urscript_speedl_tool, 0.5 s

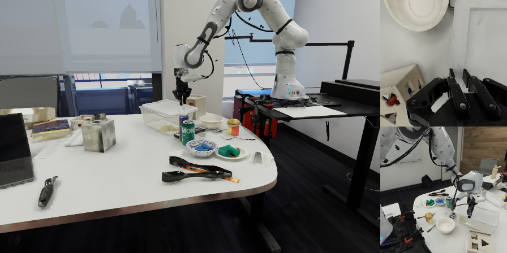R -46 335 1490, 4 100 1, -77 4 -64, 23. Camera 476, 0 31 95, 100 0 0

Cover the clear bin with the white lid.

speedl(in_tool([-0.001, 0.001, 0.000, 0.00, 0.01, -0.01]), a=5)
rq_move(255)
